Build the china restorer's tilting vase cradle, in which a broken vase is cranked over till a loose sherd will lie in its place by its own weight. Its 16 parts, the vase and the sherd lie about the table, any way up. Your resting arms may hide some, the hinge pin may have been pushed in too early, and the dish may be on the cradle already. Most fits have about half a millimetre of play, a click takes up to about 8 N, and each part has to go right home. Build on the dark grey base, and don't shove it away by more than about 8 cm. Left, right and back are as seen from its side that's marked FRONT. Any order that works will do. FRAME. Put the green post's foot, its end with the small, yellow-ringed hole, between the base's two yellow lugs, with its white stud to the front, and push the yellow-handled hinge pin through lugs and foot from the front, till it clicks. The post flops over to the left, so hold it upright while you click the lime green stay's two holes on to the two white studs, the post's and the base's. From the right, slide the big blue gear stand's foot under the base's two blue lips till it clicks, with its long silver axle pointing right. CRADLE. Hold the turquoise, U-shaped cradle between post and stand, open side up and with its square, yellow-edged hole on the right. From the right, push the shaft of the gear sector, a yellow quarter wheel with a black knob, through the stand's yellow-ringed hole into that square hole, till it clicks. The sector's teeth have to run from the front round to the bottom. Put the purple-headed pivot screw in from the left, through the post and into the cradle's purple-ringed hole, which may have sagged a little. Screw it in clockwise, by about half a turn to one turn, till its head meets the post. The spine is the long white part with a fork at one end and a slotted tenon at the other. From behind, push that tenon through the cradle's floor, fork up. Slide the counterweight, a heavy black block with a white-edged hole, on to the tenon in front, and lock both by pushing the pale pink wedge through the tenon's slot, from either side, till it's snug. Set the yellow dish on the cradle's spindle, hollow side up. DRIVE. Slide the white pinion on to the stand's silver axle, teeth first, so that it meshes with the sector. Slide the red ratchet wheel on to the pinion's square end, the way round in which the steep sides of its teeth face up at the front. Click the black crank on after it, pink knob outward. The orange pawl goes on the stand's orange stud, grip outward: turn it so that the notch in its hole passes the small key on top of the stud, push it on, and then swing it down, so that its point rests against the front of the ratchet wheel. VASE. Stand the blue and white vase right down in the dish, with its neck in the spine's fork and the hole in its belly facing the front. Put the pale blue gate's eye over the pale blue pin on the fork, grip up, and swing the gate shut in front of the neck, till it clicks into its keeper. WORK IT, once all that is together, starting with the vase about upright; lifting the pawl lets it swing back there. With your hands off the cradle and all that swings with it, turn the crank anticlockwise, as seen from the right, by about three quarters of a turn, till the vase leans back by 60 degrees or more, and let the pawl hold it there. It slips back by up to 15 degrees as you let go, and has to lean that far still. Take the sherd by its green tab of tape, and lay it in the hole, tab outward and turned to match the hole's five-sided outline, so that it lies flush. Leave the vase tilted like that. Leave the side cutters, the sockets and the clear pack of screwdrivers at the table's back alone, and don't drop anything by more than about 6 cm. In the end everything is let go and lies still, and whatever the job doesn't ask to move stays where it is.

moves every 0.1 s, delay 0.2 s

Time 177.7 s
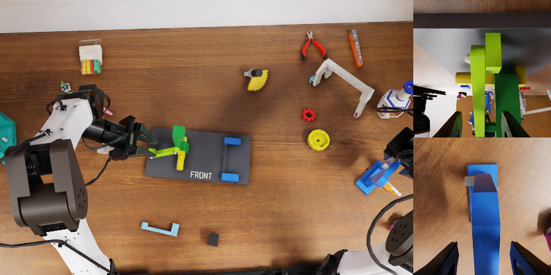C569 R614699309501600500565499424042 L470710322576564493510500600032

R500504500
R501503500
R500503500
R500503500
R500503500
R500503500
R500503500
R500503500
R500503500
R500503500
R500502500
hold
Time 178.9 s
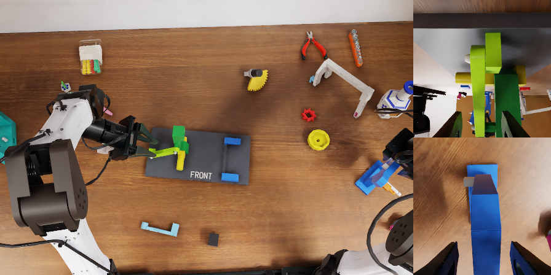C569 R614700309501600500565499424042 L470710322576564493510500600032

hold
hold
hold
R500500500501499500463
R500500500501499500463
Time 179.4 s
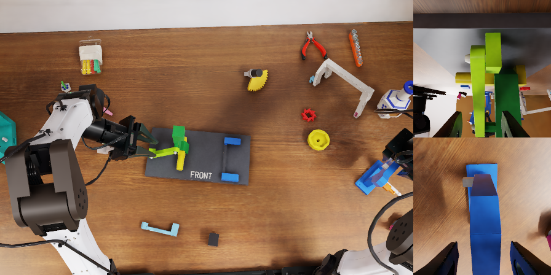C569 R614700309501600499565499424042 L470710322576564493510500600032

R500500500501499500486
R500500499500500500490
R500500499500500500490
R500500499500500500490
